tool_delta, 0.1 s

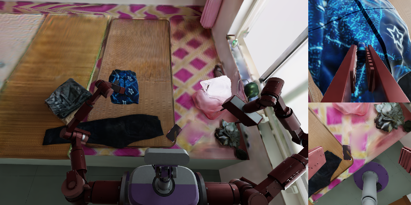R 433 784 372, 1 97 26, 73 17 -66, 92. L -249 1019 706, 20 85 49, 92 1 -39, 9. Camera 1310, 2 87 50, 100 -2 0

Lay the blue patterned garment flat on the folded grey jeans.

R500500500500500500500 L481445476507501490491
